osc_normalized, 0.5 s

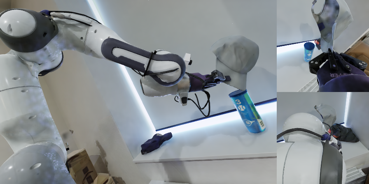R 644 -218 314, 79 -50 -35, -41 -86 29, 5. Camera 35 -463 410, 60 80 3, 72 -52 -45

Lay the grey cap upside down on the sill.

[0.041, 0.350, 0.049, 0.344, -0.238, -0.104, 1.00]
